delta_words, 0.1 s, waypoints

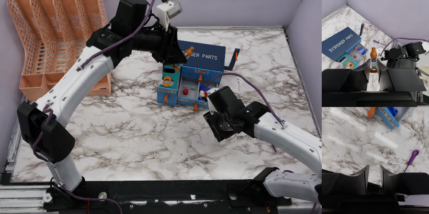R 211 836 382, -13 90 41, 86 -11 50, 36. L 63 590 507, 90 37 23, 38 -41 -83, 21. Camera 917, 1 87 50, 100 -1 0

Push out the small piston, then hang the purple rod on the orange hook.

R right 61 down 9 away 5 tipnear 12 cw 3 tipright 6 open 1 L left 1 up 2 near 2 cw 1 close 20
